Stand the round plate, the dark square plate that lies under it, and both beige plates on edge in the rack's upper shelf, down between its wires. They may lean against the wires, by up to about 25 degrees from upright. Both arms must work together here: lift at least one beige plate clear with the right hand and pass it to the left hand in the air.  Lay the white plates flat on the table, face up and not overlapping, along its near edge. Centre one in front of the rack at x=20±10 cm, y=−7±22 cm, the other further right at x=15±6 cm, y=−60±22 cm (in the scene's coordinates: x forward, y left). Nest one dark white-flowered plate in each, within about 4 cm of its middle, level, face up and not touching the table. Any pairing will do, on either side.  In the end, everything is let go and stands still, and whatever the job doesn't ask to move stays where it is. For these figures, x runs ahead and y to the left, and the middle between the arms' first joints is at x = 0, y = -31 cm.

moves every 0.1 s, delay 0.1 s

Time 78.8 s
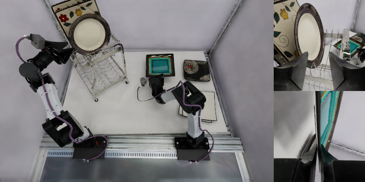C561 R542718409507529595493405529006 L423623381565481574576509436045

R496423492526501515495 L514501498495501495500
R496424491525501515495 L514500497496501496500
R496425494525501515495 L512498497497500497500
R495419492527499516495 L516496493496500496500
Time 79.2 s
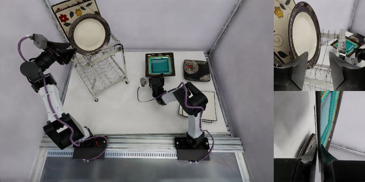C561 R542715407505526596493404526006 L426624381565482573575505434045

R495416485528497515495 L523496491493500493500
R496424485525498514495 L521497493494500494500
R495429490523498515495 L513498495496499496500
R493424489525496516495 L515500495494499495500
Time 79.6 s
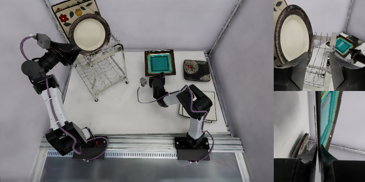C561 R540706404501518598494402518006 L433621377566482573574500433045

R494420482526495515495 L523502494490499493500
R495425482525495515495 L522501494491500494500
R492417479527494516495 L526497488492499495500
R494425486525495516495 L514497494495498497500
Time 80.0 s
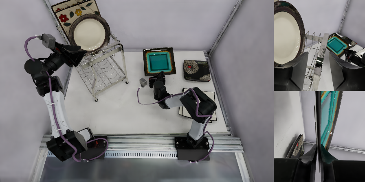C561 R539699400496512599495401512006 L439622374565484574574490433045

R497434488522497515495 L510497498496499498500
R497430484523495516495 L516494493495499497500
R496424477525493516495 L527492487493499496500
R496427478524493516495 L526490486495500497500
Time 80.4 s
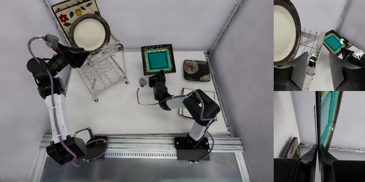C561 R538694397492507599495400507006 L445624374565487575573480434045

R496430483523495516495 L515489488
R496425481524494517495 L515491489497498499500
R499434483522496516495 L512495494496499499500
R497427475524493516495 L523494487494500497500
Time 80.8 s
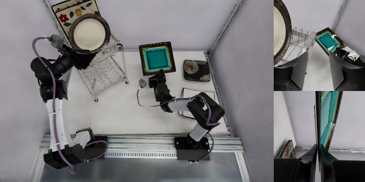C561 R536687394487501599496400501006 L451623370565490575571474435045

R497431479523494517495 L516491488497499499500
R497424473524491518495 L523490482495500498500
R499430478522493517495 L515489487
R498425472524491517495 L522490484495500498500
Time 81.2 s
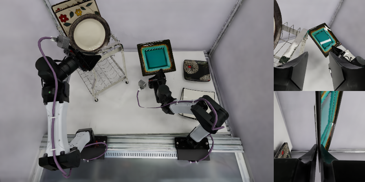C561 R534682391483496598498400495006 L457622367565492576570468436045

R499433477522493517495 L514492489497499499500
R496429471523491517495 L520492484495500498500
R494424466524488518495 L521490480494499497500
R497430469523490517495 L516489483496499497500
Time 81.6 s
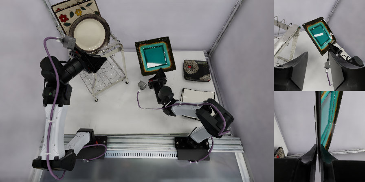C561 R532675387477489597501401489006 L463623363565497576569462439045

R496424465524488518495 L518488481495499497500
R500433473522491517495 L508490489497498497500
R497432468522489517495 L515489485495499496500
R494428463522486517495 L518489482493500496500
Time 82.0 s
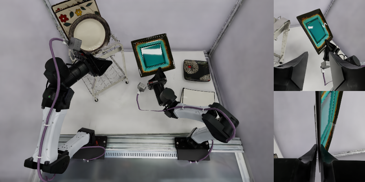C561 R529666381470481594505402482006 L469623358566501575568456442045

R496434466521488516495 L514488485495500496500
R494429461522485517495 L515486483495500495500
R493429459522484516495 L515490485493498495500
R490430456522483516495 L520490480491500495500
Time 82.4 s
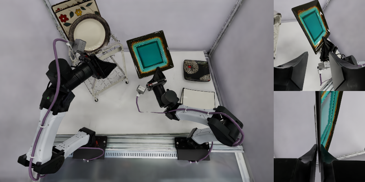C561 R525658375462474589511404476006 L475622353567506574566450445045

R494436462520486515495 L514488485495499495500
R495438463519486515495 L508488491495497495500
R499443469517488514495 L506490494496497496500
R501442468517489515495 L509488490496499495500
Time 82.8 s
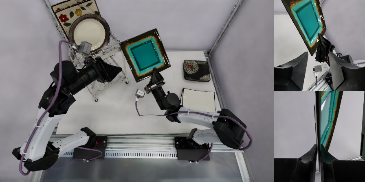C561 R520653369453468582514405472006 L480622348567511573565444449045

R501440468517488515495 L509486489497500495500
R501441468517489515495 L508487490498500495500
R502443470516489515495 L507487492498500495500
R504444472515490515495 L506486493499500495500
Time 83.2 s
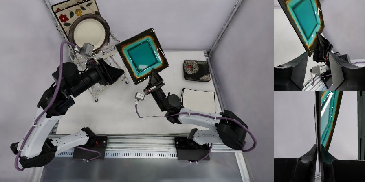C561 R517650365448465578516406469006 L482622345567512573564441451045

R506444474515491515495 L506485494499500496500
R507444475514492516495 L506485494500501496500
R507443475514492516495 L507486494500501496500
R507442474514492517495 L506487494500501495500
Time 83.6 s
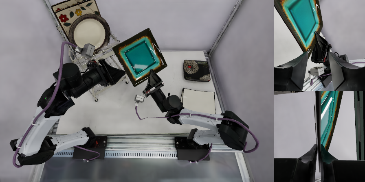C561 R515649363444465575517407469006 L484622343567514573564439453045

R509442476514493517495 L505487494501501496500
R511442478514494518495 L503485496501501495500
R513442480514495518495 L502484497502501496500
R514443481514495518495 L502484497503502495500
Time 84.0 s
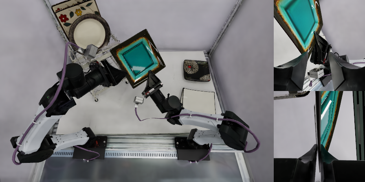C561 R514649361442465573517406469006 L485623343566516573565438455045

R514443481514495518495 L502484497503502496500
R515443481514495518495 L503485497503502496500
R515445481513496518495 L503485497503502496500
R515455484511497516495 L503488497502502496500
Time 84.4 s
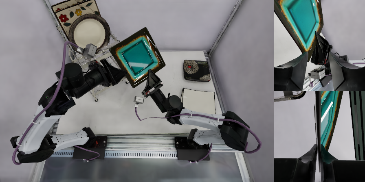C561 R514644360441461571520408466006 L485621343566515573564438455045

R513468488508498513495 L503492498502502497500
R509483493505499509495 L502495499
R505495498503500505495 L502497499
R502500500 L502499499
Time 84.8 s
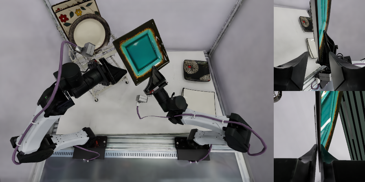C561 R517634357445449566532414460006 L485619343567512573562437453045

R500504501
R497507502
R495510504498500497495 L500502500
R494512504497500496495 L500503500
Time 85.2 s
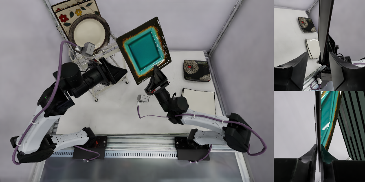C561 R518631356448444564536417457006 L486618342568511573561437452045

R495511504497500496495 L500503500
R496509503497500497495 L500502501
R497508503498500497495 L499502501
R497508502498500497495 L499502501
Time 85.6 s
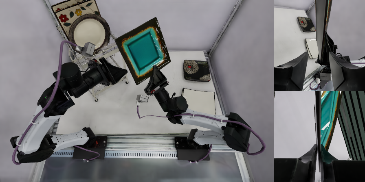C561 R518632356447445565535416458006 L486618342568511572561437452045

R498507502498500497495 L499502501
R498506502 L500502500
R499505501 L500502500
R501502500 L500502500
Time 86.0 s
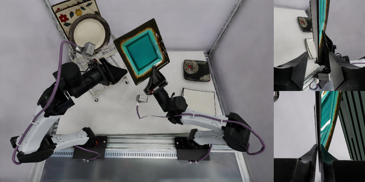C561 R517634357446448566533415459006 L486618342568511572561437452045

L499502501
R502498499 L499502501
R503496499 L500502501
R503496499 L500502500
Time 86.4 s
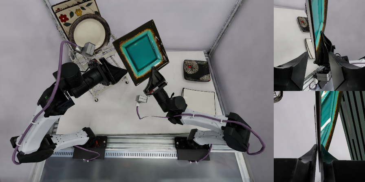C561 R516635357445449566531414460006 L486618342568511572561437452045

R503496499 L500502500
R502496499 L499502501
R502496498 L500502500
R502496498 L500502500
R502496499
R502496499
R502496499
R502496498 L496502500
R502496499 L493504500
R502496499 L492507502500499500500
R502497499 L492508504501499499500
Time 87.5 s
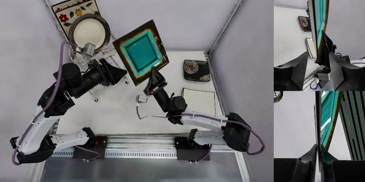C561 R516635357445449566531414460006 L484620343567512573562437453045

R502497498 L503507511
R502497499 L514502518502501498500
R501498499 L525496525503502497500
L530494529503502497500
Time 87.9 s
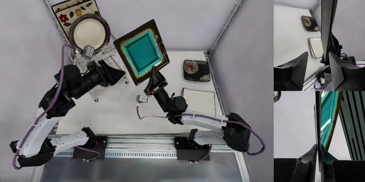C561 R517634356446448566533415459006 L485623346566512574563437454045

L533497533503502498500
R498502500 L532497533503502498500
R497501499 L529494532503501497500
R497501499 L526492529504500497500
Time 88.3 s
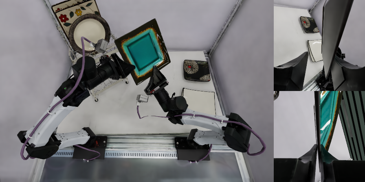C561 R518634357446448566532415459006 L496628356567516572563437455045

R497501499 L515485518505500496460
R498501499 L506480510506499496460
R498499498 L501484506504499497468
R499496497 L498487508504497498487
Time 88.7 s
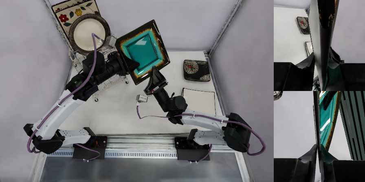C561 R517635358446450567531413460007 L500627359570514570561436453014

R499496497 L498487508504497498487
R500496497 L497487508504497498487
R499496497502499502522 L498487508504497498490
R499496497502499502522 L497488507504497498490
R498498498501499501519 L496489507504497498490
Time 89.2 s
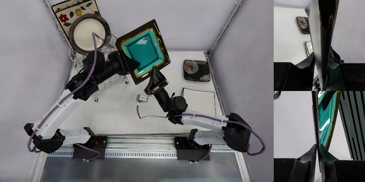C561 R518634357447447567533415459017 L501627359570514570561436452015

R494506501499499497500 L495490506504497498490
R493507502498499496500 L495490506503497498490
R493507502498500496500 L495491506503496498490
R494507502498500496500 L496491505503496498490
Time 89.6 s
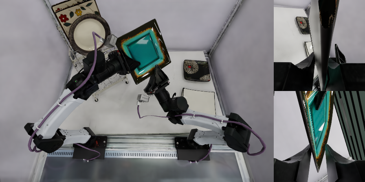C561 R519632356448445565535417458028 L501627359570514570560436452015

R497510499498500496500 L496492505503496498490
R500513496498500497500 L496492505503497498490
R508521487498501497500 L496492504503497498490
R518529480497502497500 L497493503502498498490
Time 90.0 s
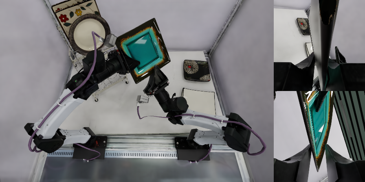C561 R517633354445445563536416458028 L500626360569513571561437453015

R526538481493506497493 L497492502503499499490
R530542489489510498493 L496490500503501499490
R524557507480516495494 L496486497504504498490
R513579525470521488500 L500480488504509497490
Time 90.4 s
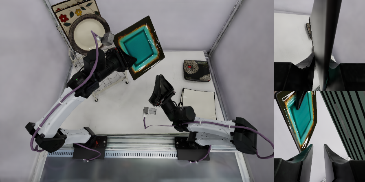C561 R524633343446439558545421458022 L496628367560515578569440459014

R505577531472520484500 L506476481504513495490
R503567529477518484500 L511475477504515494490
R503575528474518482500 L507470479506516494490
R501570525476516482500 L510470477505516494490
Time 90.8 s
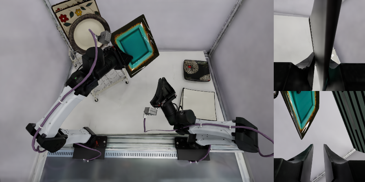C561 R527639344452445568543417464021 L492629370556517581573443462014

R501581525471517482500 L504466480507517495490
R502574524475516482500 L508467477507517494490
R502568522478515482500 L512471475506517494490
R505575520476517481500 L509470477506517495490
